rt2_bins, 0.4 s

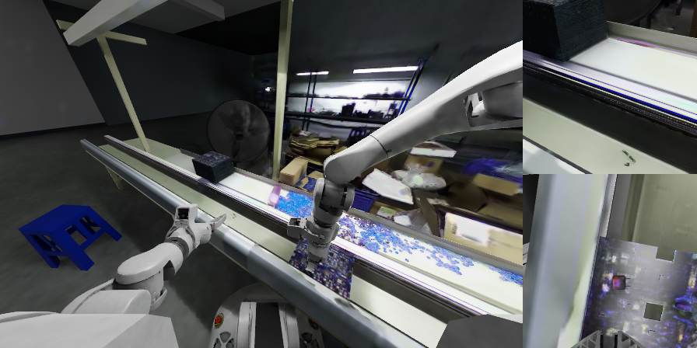R 175 -150 146, 0 0 -100, 92 -39 0, 7. L 311 239 256, 89 0 -46, 0 -100 0, 118. Base. Camera -117 26 709, 86 0 -51, 0 -100 0

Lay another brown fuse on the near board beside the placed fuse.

0 128 131 121 129 128 129 255 128 128 128 128 128 128 3 128 128 128
